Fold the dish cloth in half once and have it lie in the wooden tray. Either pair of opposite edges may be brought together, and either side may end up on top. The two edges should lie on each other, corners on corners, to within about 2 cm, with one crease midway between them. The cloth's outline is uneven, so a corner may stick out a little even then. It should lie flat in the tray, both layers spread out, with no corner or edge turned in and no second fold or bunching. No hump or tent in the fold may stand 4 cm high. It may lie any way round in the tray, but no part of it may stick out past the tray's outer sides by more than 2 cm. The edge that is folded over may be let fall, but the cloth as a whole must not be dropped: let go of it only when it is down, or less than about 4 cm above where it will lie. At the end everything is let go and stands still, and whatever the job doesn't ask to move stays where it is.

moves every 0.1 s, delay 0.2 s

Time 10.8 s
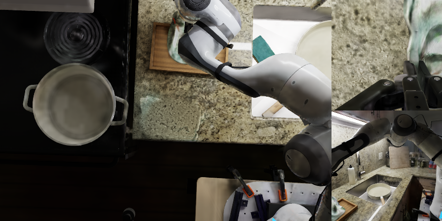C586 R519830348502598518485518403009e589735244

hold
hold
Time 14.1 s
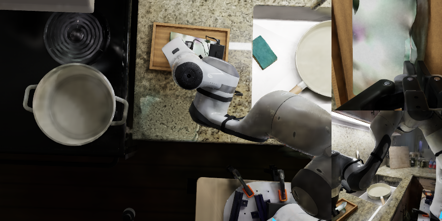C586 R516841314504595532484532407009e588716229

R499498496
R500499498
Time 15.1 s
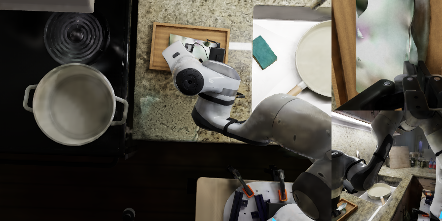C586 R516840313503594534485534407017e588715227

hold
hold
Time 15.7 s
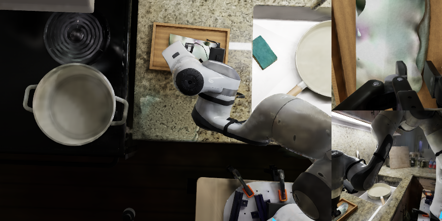C586 R516840313503594534485534407025e588715227

hold
R499494498500500500504
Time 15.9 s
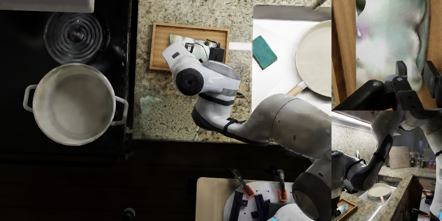C586 R516840313503594534485534407025e588715227

R499488496
R501473488500500500517
R503459479499501500514
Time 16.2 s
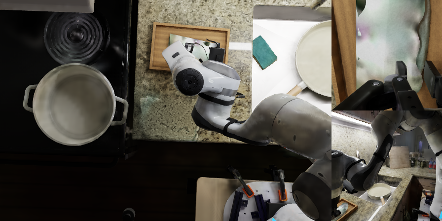C586 R515839313503594535485535407029e588714227

R511448464498501499532
R522442451498500498523
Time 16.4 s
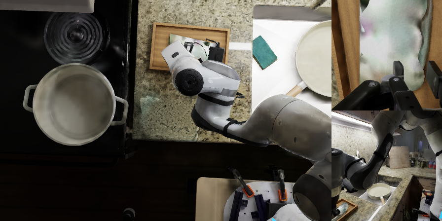C586 R514835313501594535484535408040e588712225

R532442443499499497539
R539445438499499496533
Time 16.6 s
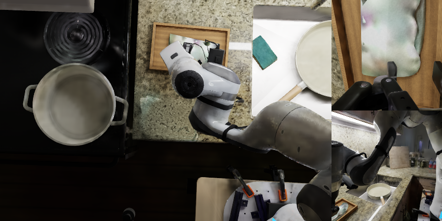C586 R513827308500594535482534408050e590708218

R539457446499499496531
R535468456500499496522
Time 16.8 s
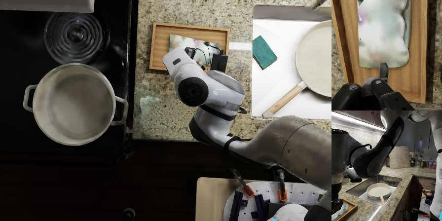C586 R515819301500594534482534408067e591702208

R528483470500499496513
R521494481499499496500
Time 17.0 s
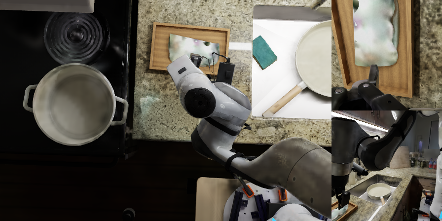C586 R519812295500594535483534408085e592698198

R515501489498499497500
R510504493497499498500
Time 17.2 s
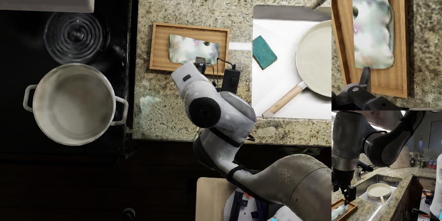C586 R521810292502593536483536408090e592696192

R508504494497499499500
R507503494497498499500
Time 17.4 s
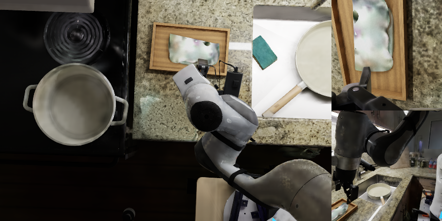C586 R522810291502593536483536408090e592696190

R505502495
R504500496
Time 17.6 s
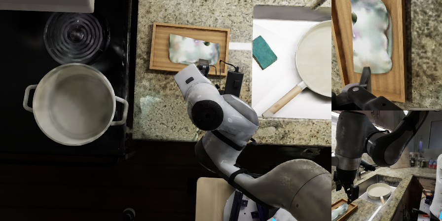C586 R523811291502594535483534408090e592696190

R502498497
R501498498
